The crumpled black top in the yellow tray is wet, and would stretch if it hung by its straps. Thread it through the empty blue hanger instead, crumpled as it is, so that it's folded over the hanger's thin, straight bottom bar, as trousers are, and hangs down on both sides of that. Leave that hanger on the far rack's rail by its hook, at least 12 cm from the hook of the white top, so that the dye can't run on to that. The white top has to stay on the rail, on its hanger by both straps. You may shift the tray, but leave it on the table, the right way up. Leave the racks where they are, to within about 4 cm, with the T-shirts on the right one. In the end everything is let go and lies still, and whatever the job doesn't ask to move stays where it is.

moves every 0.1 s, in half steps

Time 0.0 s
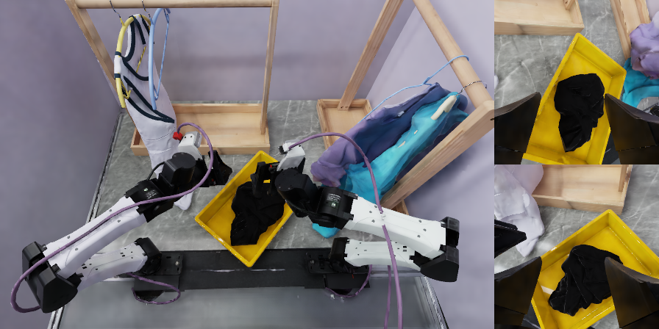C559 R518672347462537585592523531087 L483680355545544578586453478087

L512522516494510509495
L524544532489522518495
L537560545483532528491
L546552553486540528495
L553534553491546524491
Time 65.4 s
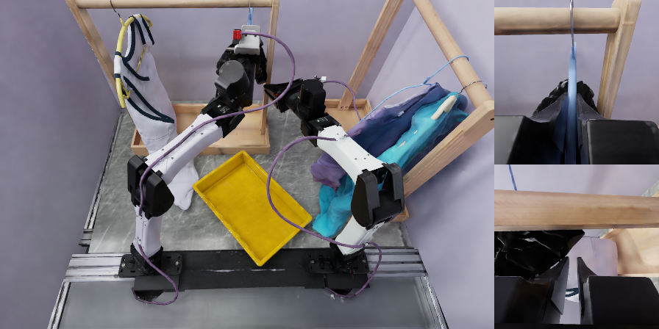C559 R521655418457515589520598493012 L506614420509469595600500491011

R497464470515514519500 L514510509
R495466474515516519500 L514510509
R490468480513516517500 L514512509
R487470483512516519500 L514514509
R488470491512516519500 L514514509
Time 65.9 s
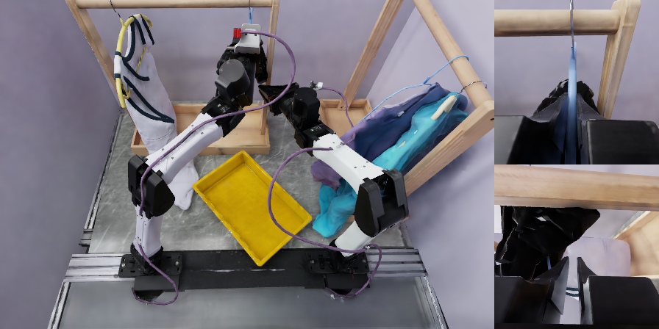C559 R516651413461507592513599498012 L506614420508469595600500491011

R492474496512516519500 L510512507
R496478501511516517500 L508510504
R502486503508514514500 L507506502
R503494508507512512500 L507506502
R500500510504510512500 L505506504
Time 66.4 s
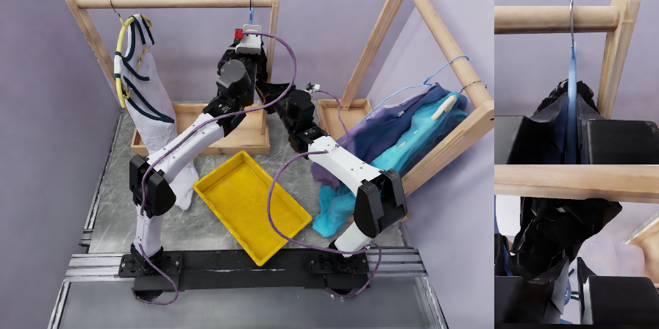C559 R513646412466499594507600504012 L506614420508469595600500491011

R496502511504510512500 L505506504
R490506513503510510500 L507504502
R491510514502508509500 L507504502
R497512515500506507500 L507506502
R503508513500506507500 L504504502
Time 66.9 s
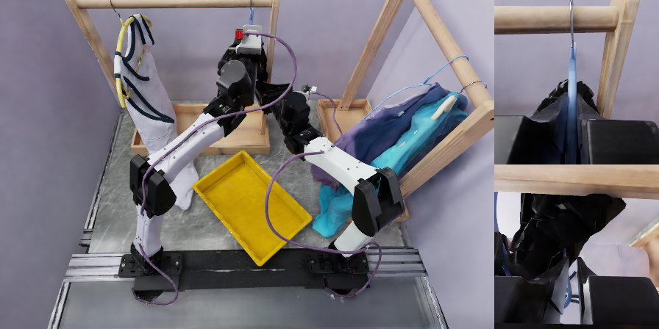C559 R511646412469497595506600505012 L506614420509469595600500491011

R504502512503504508500 L504506502
R503502510503504508500 L504506502
R503504510502504506500 L506506501
R502508509 L506506501
R502510506 L506506501
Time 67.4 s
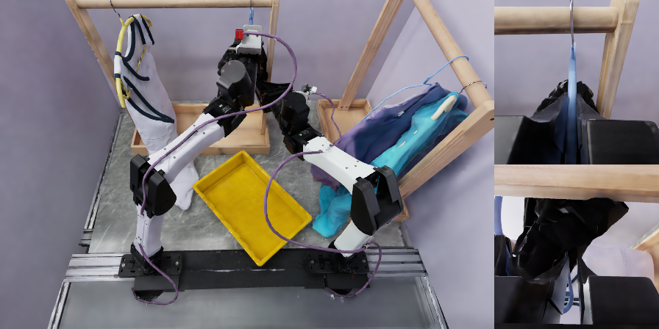C559 R512645413470495595503600506012 L506614420508468595600500491011

R502508503 L504506502
R501506502 L504506502
R500508500 L504506502
R500510500 L506506501
R500508500 L506506501
R500510500 L504506502
R500508500 L504506502
R500508500 L504506502
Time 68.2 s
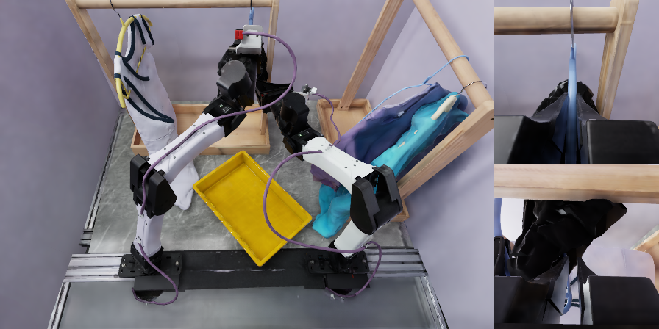C559 R512646413471495596502600506012 L507614420509468594600500491011

R500504500 L506506501
L504506502
L504506502
L504506502
L504506502
L504506502
L504506502
L503506500
L504506502
L504506502
L503506500
L503506500
L503506500
L503506500
L503506500
L503506500
L503506500
R502498503 L503504500
R502494506 L502504499
R504490509 L502504499
R504484512 L500504497497500502490
R504478515 L500504497
R503468518 L499504496494500502490
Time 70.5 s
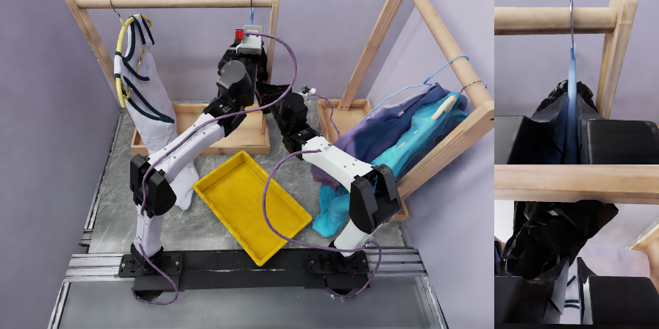C559 R512648414471498596504600503012 L507614420509468594600500491011

R503462518505498504500 L499502496492500503490
R503460518505498504500 L498502494491500502490
R506458518505500504500 L498500491490500503490
R506456518506500505500 L497498490487500503490
R509454518506500505500 L497498487485498504490
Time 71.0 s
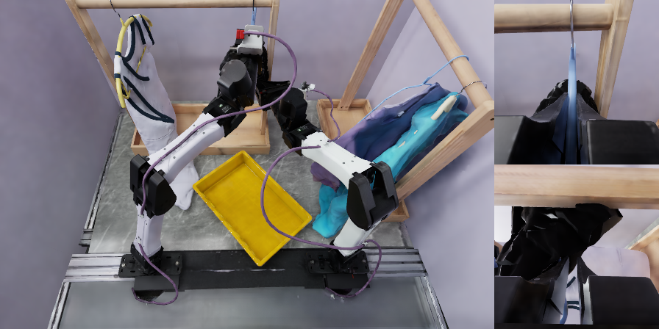C559 R511647417470499595504600503012 L508615420512470595599501488011

R509454518506500505500 L491492484484496502490
R508452517506500505500 L482488483484492502490
R507454515506502505500 L481486482483490501490
R507456515506502505500 L481486482483490501490
R509456516506502505500 L481486482484488499490
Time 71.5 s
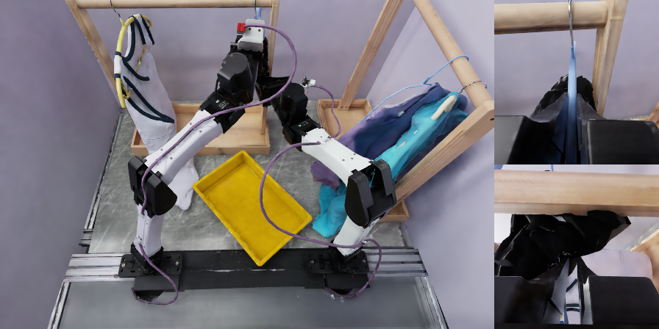C559 R511645419469499595504600503012 L509614419515477596599502485011

R509456516506502505500 L480486480484488499490
R511456517506502505500 L479486479484486499490
R510460513506502505500 L477486480489486498490
R510462510506502505500 L477488483492486499490
R510464507506502505500 L477488483495486496490
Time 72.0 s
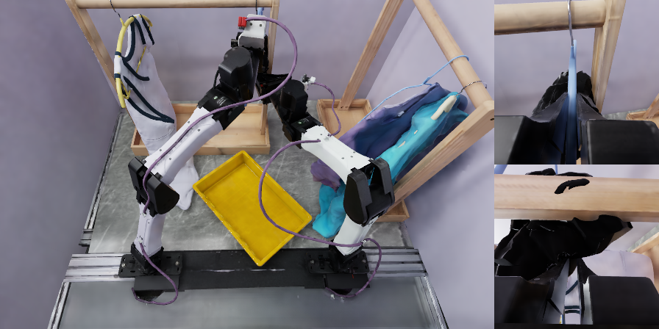C559 R511644421469499595504600503012 L509614419516482597599503485011

R509464506506502505500 L475488484496486498490
R510464507506502505500 L476488485496486498490
R509464506506502505500 L476488485496486498490
R509468506506502505500 L476488488498486497490
R507472502506500505500 L478488494500488497490
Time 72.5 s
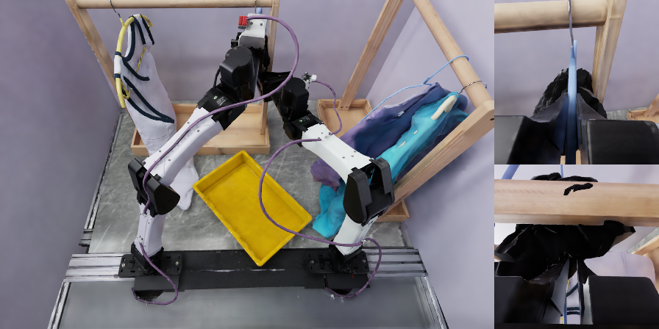C559 R512643422470498595504600503012 L509613417513484598599502487011

R503476500506500505500 L480490497500490497490
R502480499505500504500 L483492498502494499490
R499486498 L483492498502494499490
R499492498 L486492498502494499490
R499494498 L486492498
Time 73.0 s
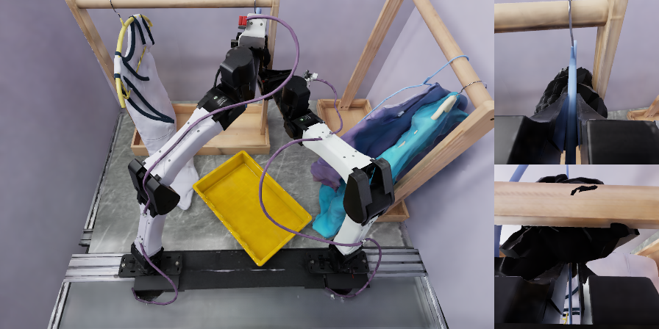C559 R512641422470497595503600504012 L508613417512485598599502488011

R500494497 L486492498
R500496500 L487492500
L489492498
L492492499
L494492499
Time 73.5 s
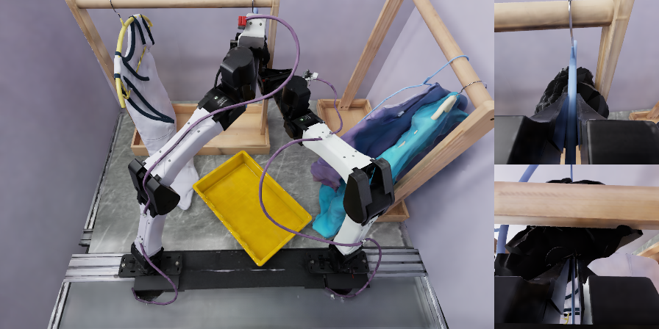C559 R512640422470495595502600506012 L507613417510485598600502491011

L497494500
L497494500
L499492498
L500494497
L502494496
L500494497
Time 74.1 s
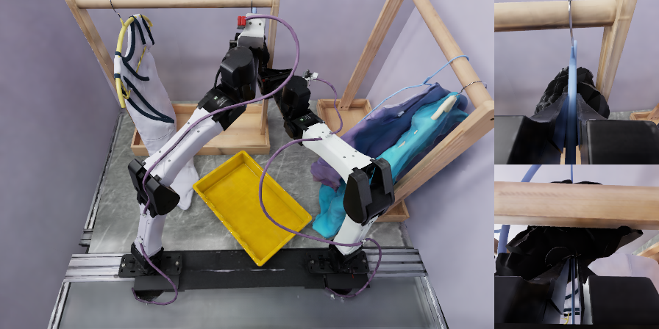C559 R512640422470495595502600506012 L507613417509485598600502491011

L502494499
L503496500
L504496499
L504496499
L504496499
R500508497 L504496499
R501512494 L503496500
R503518490 L503496500
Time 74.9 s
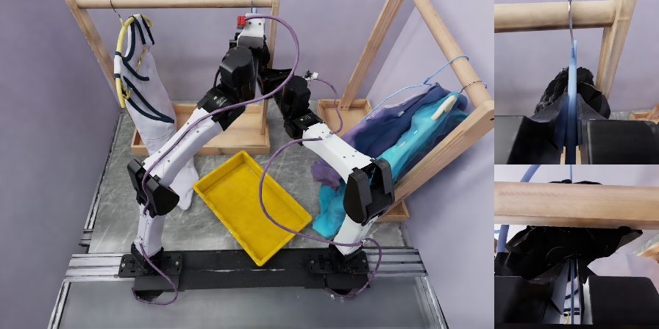C559 R512640422470495595502600506012 L507613416509485598600502491011

R506522488
R508528484
R510528477
R511524469
R515514461
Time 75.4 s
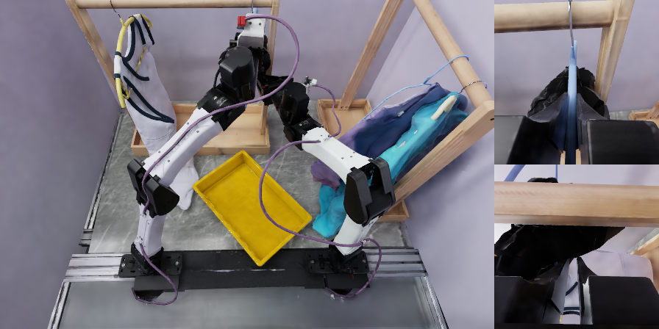C559 R513646421470498595504600503012 L507613416510485598600502490011

R521508451
R522502443
R527502429
R532500420
R539498412500496497500
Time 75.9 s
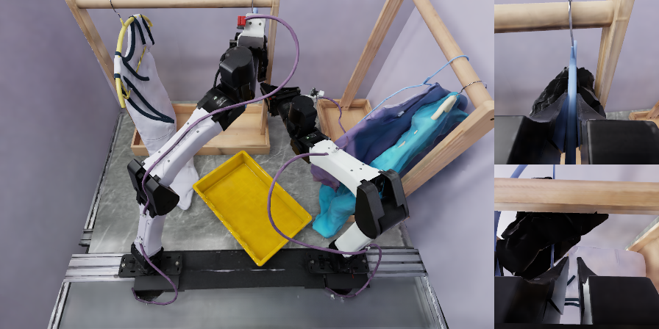C559 R519649411471497596503600504012 L507613416510485598600502490011

R544494409497492492500
R531498431496492491500
R533514435489488483500
R529536443482486476500
R529558443475486471500
